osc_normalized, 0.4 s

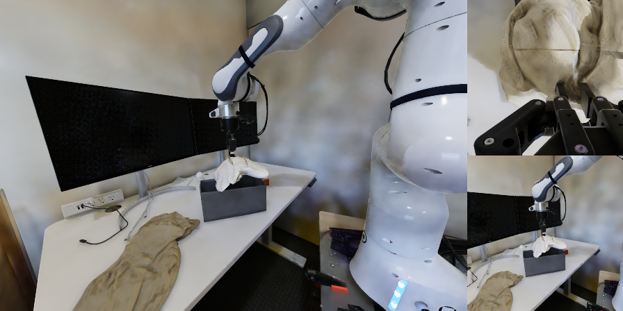R 493 -165 252, -2 -1 -100, -60 80 0, 20. Camera 184 417 407, 45 -87 -22, -89 -45 -4

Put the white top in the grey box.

[-0.007, -0.074, -0.002, -0.001, -0.003, 0.024, 1.00]
